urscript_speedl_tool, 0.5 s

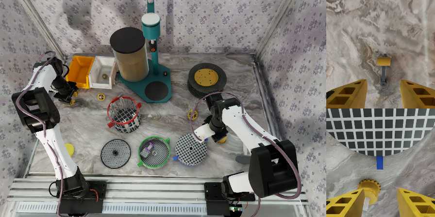R 203 804 311, 1 100 0, -49 0 87, 38. L -475 835 515, 0 100 0, 29 0 96, 37. Camera 877, -1 88 48, 100 2 0

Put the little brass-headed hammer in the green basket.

speedl(in_tool([0.000, 0.000, 0.000, 0.00, 0.00, 0.01]), a=5) # right
rq_move(149) # right
speedl(in_tool([-0.005, -0.010, 0.041, 0.04, -0.03, 0.00]), a=5) # left
rq_move(151) # left
